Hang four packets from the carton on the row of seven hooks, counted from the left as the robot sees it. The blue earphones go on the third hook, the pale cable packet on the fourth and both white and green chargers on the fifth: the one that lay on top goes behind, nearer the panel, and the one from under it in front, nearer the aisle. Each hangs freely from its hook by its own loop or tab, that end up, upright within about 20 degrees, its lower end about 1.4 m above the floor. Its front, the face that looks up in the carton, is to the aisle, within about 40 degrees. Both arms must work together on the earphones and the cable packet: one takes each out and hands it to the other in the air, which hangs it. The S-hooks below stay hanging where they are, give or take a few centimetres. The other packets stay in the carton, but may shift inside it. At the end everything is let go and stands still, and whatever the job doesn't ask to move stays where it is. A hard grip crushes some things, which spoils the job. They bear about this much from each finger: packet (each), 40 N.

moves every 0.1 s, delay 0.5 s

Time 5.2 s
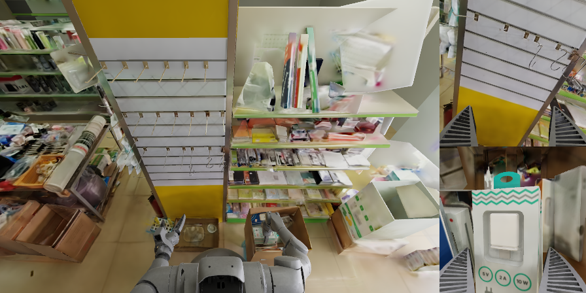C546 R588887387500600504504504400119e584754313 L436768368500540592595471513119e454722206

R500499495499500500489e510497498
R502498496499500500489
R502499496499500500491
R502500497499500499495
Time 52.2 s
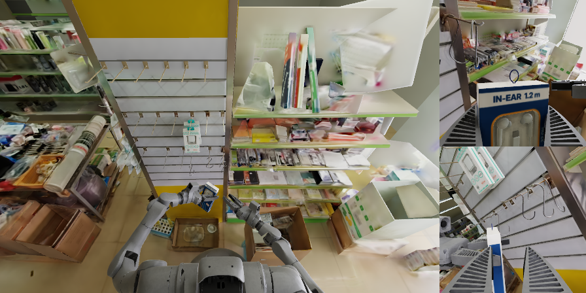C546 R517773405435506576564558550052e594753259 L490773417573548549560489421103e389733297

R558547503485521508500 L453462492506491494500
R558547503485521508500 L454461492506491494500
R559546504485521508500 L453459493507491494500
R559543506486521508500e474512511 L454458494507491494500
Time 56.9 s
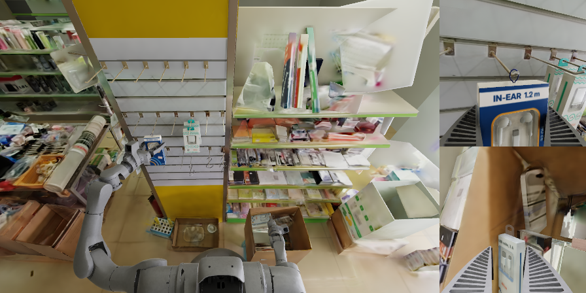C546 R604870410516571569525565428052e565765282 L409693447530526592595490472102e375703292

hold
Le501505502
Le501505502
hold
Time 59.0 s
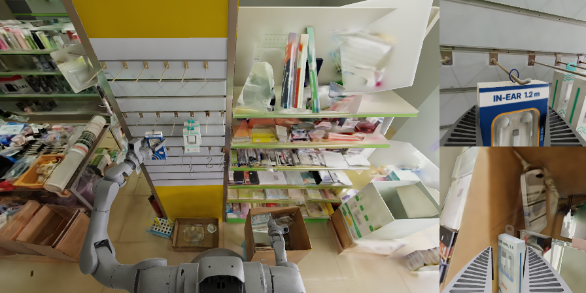C546 R604870410516571569525565428052e565765282 L409693456530517594596494471102e376706296

L498498506502500500500
L499498506
L499499506502499500500
L498498506
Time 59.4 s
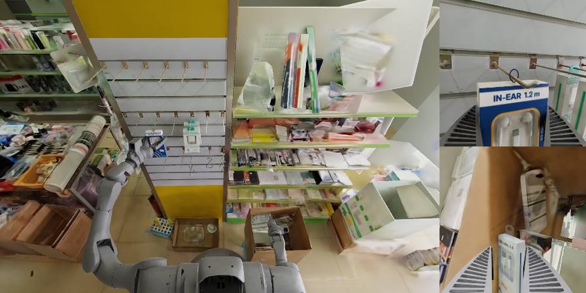C546 R604870410516571569525565428052e565765282 L409693460530513595595496471102e377708298

L499500507
L498499507502500500500
L498498505
L499500502
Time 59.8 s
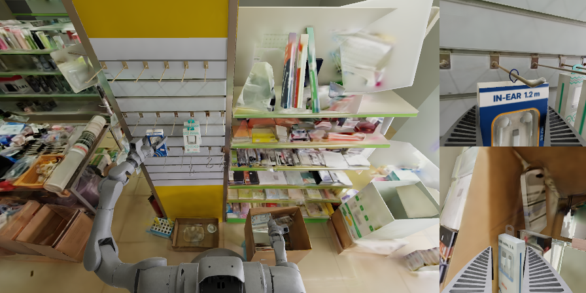C546 R604870410516571569525565428052e565765282 L409693462530512595595496470102e378708299

hold
hold
hold
L500500501500500499515
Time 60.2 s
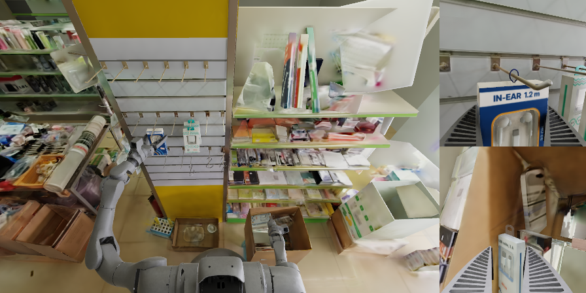C546 R604870410516571569525565428052e565765282 L408693464530510595596497471102e378709300

L499500501500500499516
L500500500500500500511
hold
hold
hold
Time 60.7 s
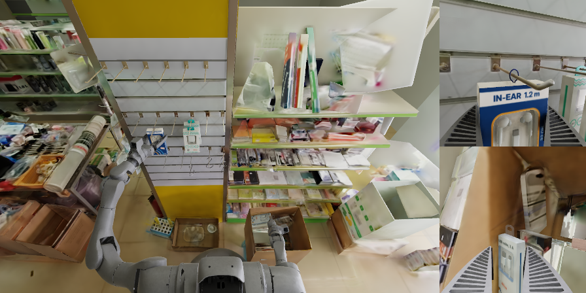C546 R604870410516571569525565428052e565765282 L408693464530509595596497471103e378709300

hold
R502510507 L496499489
R504520515499499500500 L493498478
R504519517 L495503463
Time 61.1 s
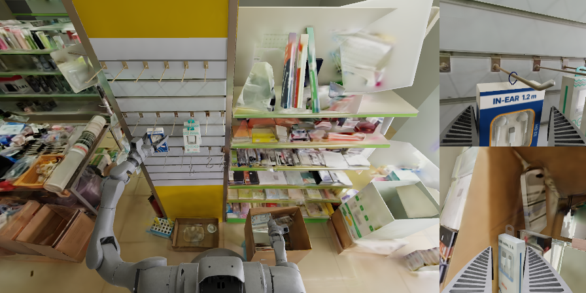C546 R604870410516571569525565428052e565765282 L408692464530509595595497470115e378709300

R504513516 L498510454
R502511513 L517528453494503504500
R503510511 L536545455490506508500
R503509511 L549551464488508511500
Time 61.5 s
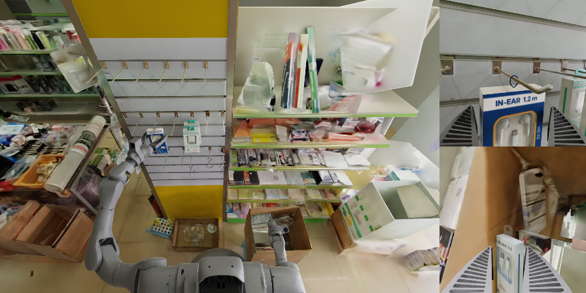C546 R605874412515571568526564428052e565764287 L406689460529507595596497471115e377710296

R503509510 L555552473488509512500
R502504508 L555549476489509513500
R502500505 L555547476489510512500
R500494502502499498500 L553548476489510511500
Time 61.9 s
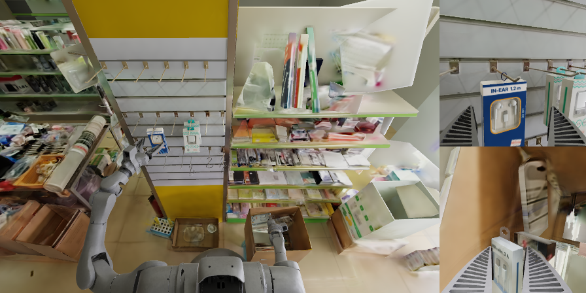C546 R606879416515571568526564428052e566763297 L409691444531511594595501469115e376711284

R499490500504498497500 L551547476490510510500
R497485497506497495494 L548546475491511506500e500498512
R496483495507497494494 L546546474491512504500e502505512
R493483492507496493487 L543548474491513500500
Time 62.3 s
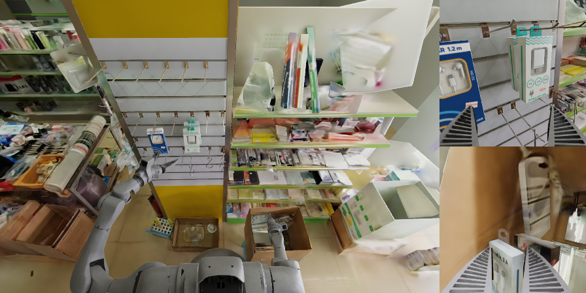C546 R606882419515571568526564428052e565761305 L430711433539531587590510457115e375708281

R492484492508496493490 L541548474492513497500
R493486491507496494486 L536549474493513493500
R494488491506496495489 L533550473492513492500
R496492493504497496486 L526545476493511492505
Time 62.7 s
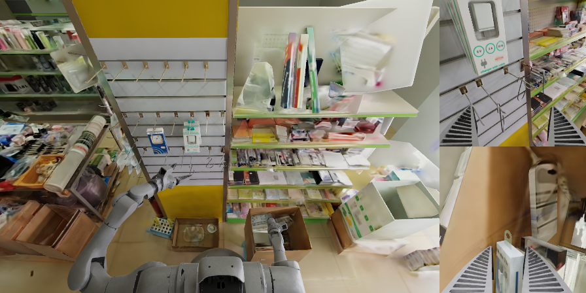C546 R606877419516566573531567432049e565763299 L451731423547547575580512442115e375704284

R499495494503498497491 L521535482495509493505e505519503
R500498495501499499488 L515525488496506495500e505517503
R499501496500500499491 L512516492497504496500
R499502497499500500493 L506506498
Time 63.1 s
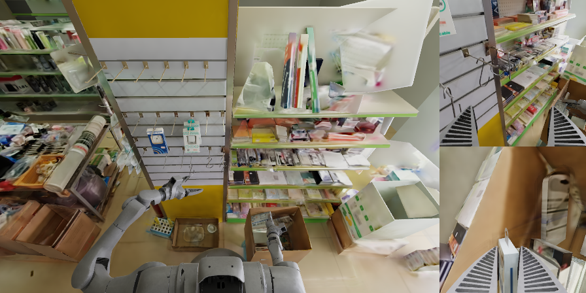C546 R604870417518557580541570441030e564764290 L467751412562552559568501427115e376708286

R499503497499500500494 L501501500
R499503497499500500494
R499503497500500500495
R499503497500500500505
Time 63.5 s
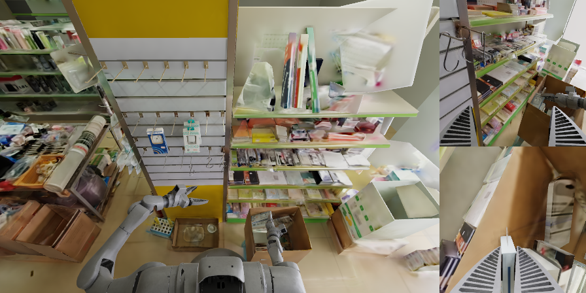C546 R603868416517553583545571445020e564765286 L476765404573551547558490419118e377713287

R499502498
R499502499
R499501499
hold
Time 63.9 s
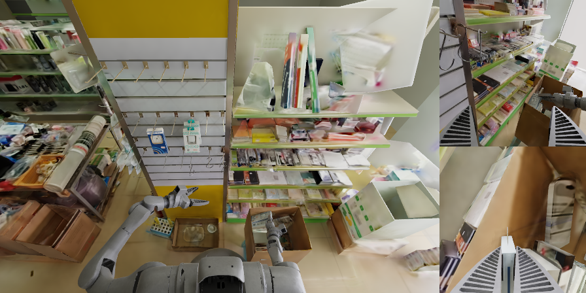C546 R603868416518553583545571445019e564765286 L477766404574550545557489419118e378714288

hold
R502494496
R504487493
R506475492
R508465493
R507450495
R506440496
